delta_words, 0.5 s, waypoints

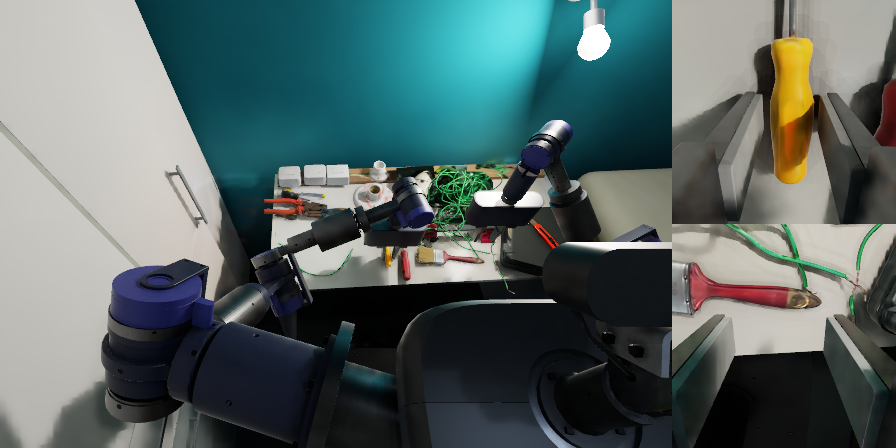R 406 819 516, 0 100 0, 100 0 -1, 40. L 157 924 519, 0 100 1, 100 0 0, 25. Camera 943, 0 83 56, 100 0 0

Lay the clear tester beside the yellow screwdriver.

R right 2 away 2 tipaway 0 close 1 L left 4 up 27 away 3 tipaway 0 open 7
